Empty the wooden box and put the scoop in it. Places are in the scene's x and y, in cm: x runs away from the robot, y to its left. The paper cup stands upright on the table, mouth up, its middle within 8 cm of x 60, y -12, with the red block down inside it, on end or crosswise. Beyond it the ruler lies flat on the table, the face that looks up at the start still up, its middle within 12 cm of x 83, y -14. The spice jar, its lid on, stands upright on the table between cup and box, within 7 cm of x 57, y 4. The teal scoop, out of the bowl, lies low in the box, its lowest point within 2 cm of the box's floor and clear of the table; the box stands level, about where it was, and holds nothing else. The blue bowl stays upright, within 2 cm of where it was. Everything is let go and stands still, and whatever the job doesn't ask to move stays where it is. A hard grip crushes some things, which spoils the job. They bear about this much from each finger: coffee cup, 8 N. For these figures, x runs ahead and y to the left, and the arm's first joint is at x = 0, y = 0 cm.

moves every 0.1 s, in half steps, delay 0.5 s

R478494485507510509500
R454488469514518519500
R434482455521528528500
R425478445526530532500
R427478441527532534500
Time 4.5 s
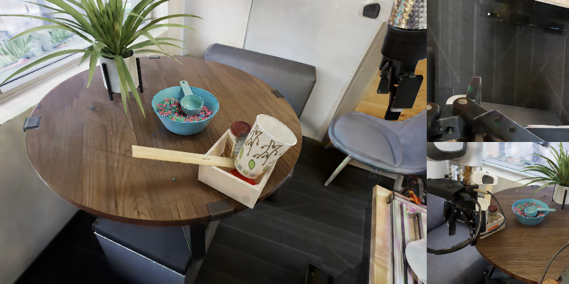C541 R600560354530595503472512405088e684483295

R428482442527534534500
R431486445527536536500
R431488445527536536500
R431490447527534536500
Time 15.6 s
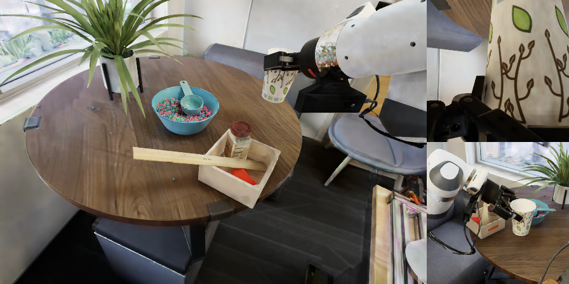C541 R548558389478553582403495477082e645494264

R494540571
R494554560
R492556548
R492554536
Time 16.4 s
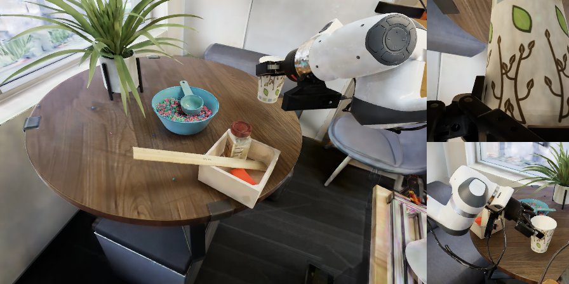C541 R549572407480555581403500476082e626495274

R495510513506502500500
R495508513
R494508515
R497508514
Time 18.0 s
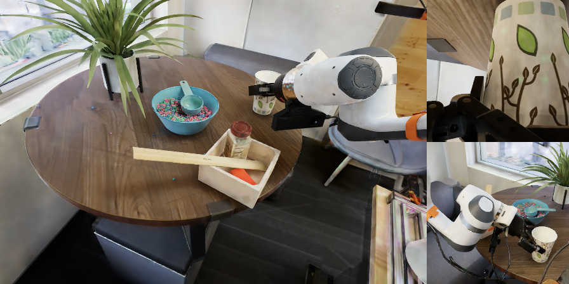C541 R549585409480555581403500476088e613503274

hold
hold
hold
hold
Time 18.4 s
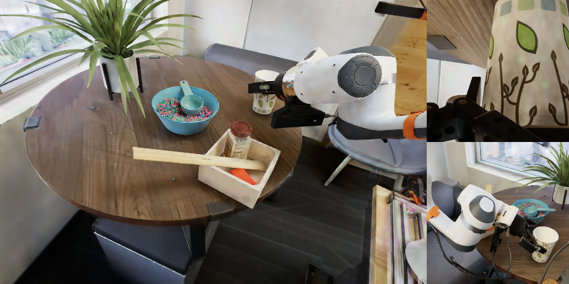C541 R549584410480555581403499477088e612504275

hold
hold
hold
R508500486
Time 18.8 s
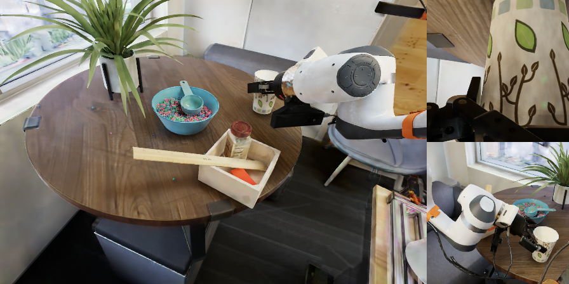C541 R548584410480554582403500476088e612504275

R514500471
R521492442
R530484417
R533482423
R538468420494504498500
R540454421487504495500
R534432425473502492500
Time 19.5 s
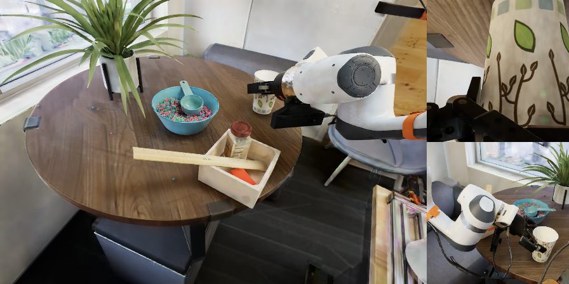C541 R548584408479555581403500475088e615503272

R528428425456498487500
R510456425442496484500
R491490424433494480500
R470514424433492478480
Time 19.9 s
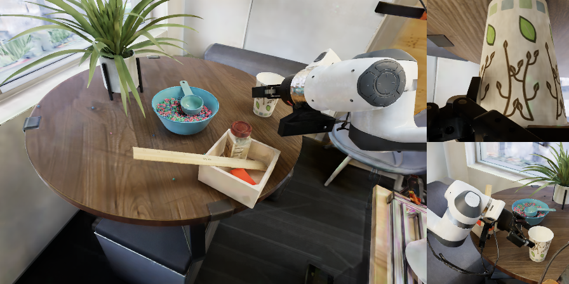C541 R550577397479553582403500475088e628499267

R456520420436492477480
R450518420438492478483
R448514419440494478494
R447510421442494479500
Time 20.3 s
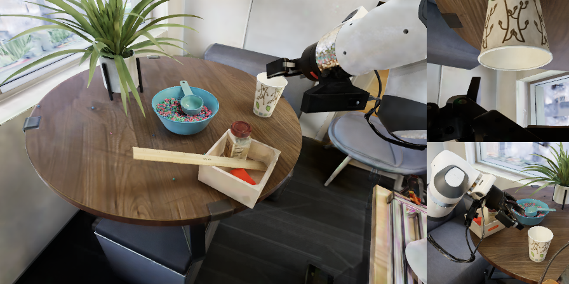C541 R552561386481567572403499475088e651488272

R449508422442494477500
R449508422442494477500
R448508424442494479500
R448514424443494480500
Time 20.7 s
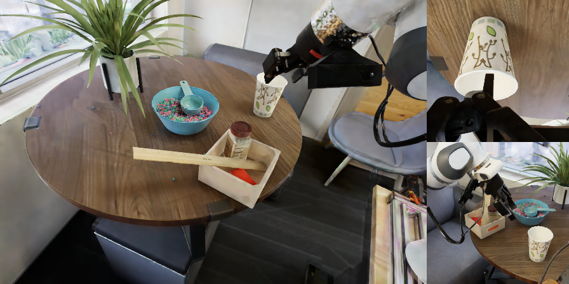C541 R545561374485586549404499472068e656482286

R451518429448494479500
R461522442458496481500
R467528453472498485500
R475530460481500488500
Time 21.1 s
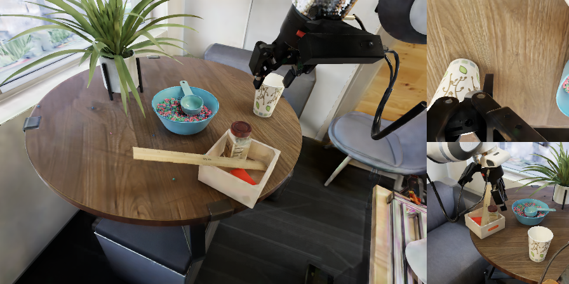C541 R537559362491596525405499469068e652480297

R483530461489502489500
R491528464494504489500
R495524468495506490500
R500524474497506490500
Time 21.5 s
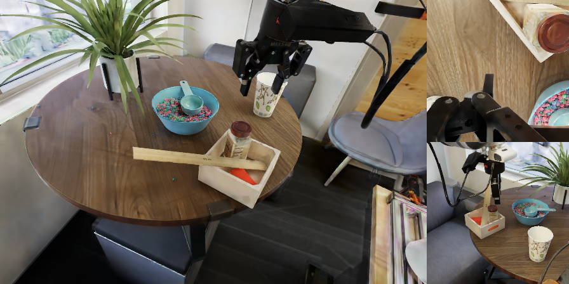C541 R530560354495600505406497467068e646480308

R501522481499506491500
R502524484500506489500
R500524483500506489500
R503524488502506490500
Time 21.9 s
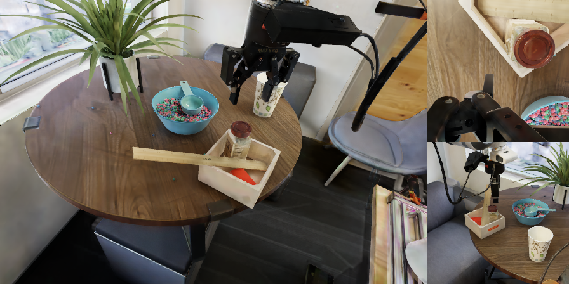C541 R525562349496600500407496465068e643481313

R505522493502508490500
R509520499502508490500
R510518502504506491500
R510516502504506491500
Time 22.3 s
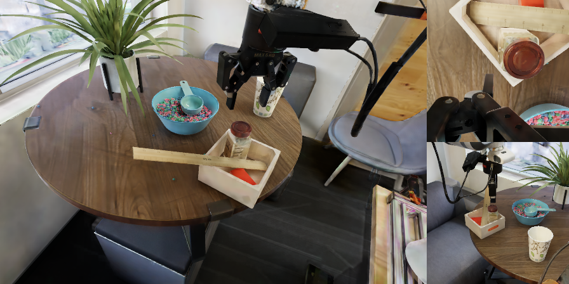C541 R524563346496600499407496464068e642481313

R510516502504506491500
R510514502501506492500
R508510501500504494500
R506504502
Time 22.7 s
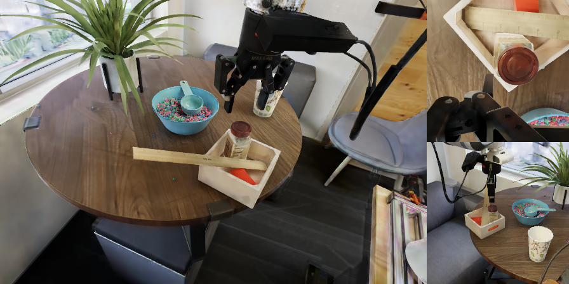C541 R523563345496600498407496465068e641481314

R503500503
hold
hold
hold
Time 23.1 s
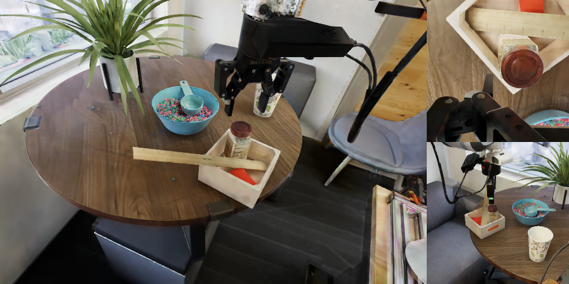C541 R524566345499600500406499467068e640482315

hold
hold
R500530500
R500554500
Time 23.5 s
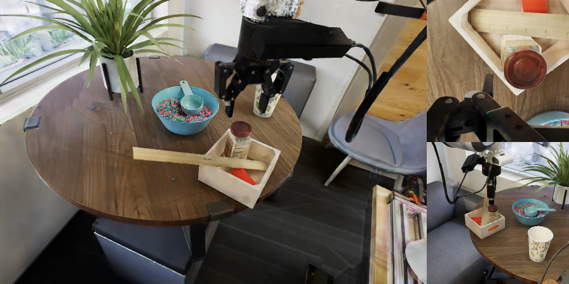C541 R525566345500600500406500467068e640482316

R499570502
R497566503
R495560502
R495550502
R496544500
R496538500502502505500
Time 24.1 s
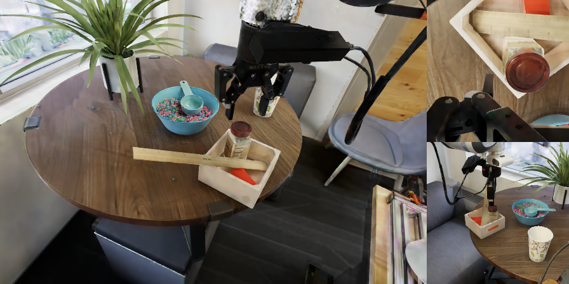C541 R525570345502600499406501467068e639482317

R497532501502502505500
R497530503502500505500
R497528503502500505500
R497528503
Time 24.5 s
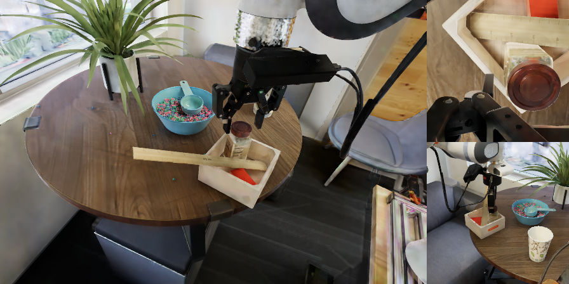C541 R525577345502600499406502467068e637483319

R497526503
R497522503
R497516501502502505500
R497512501502502505500
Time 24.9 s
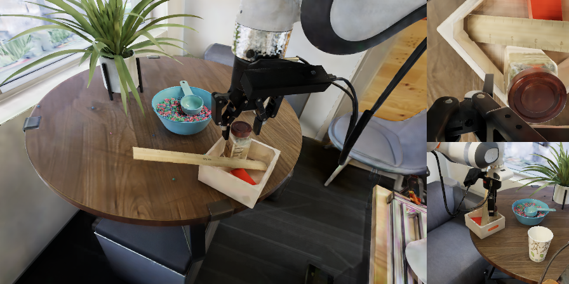C541 R525581345502600499406502467068e637483320

R497508501504500506500
R497508501504500506460
R497508501502500505460
R501506503503502503460
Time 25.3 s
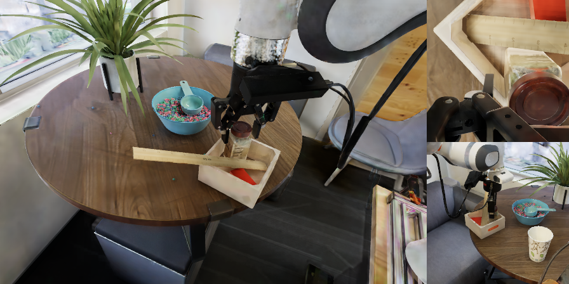C541 R525583345502600498406502467068e636483320

R503502503502502501460
R503498503502500501460
R504500501502500501460
R504498501502500501460
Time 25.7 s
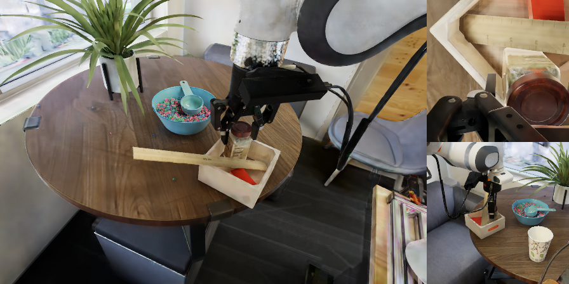C541 R524584345501600499406500467054e636483320

R502498501
R502500501
R501500503
hold
